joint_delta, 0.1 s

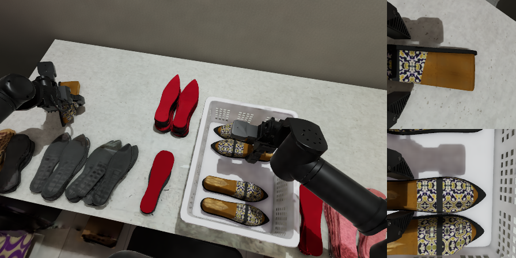R joints -63 -42 78 -102 2 54 67, 489 -136 47, 7 13 -99, 99 7 8, 53. L joints -64 71 -75 -64 115 44 43, 485 637 40, 20 39 -90, 54 -81 -23, 83. Camera 164 -8 801, 42 12 -90, 27 -96 0

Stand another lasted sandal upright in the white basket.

R512506494503509501500515 L506500498501498493494459
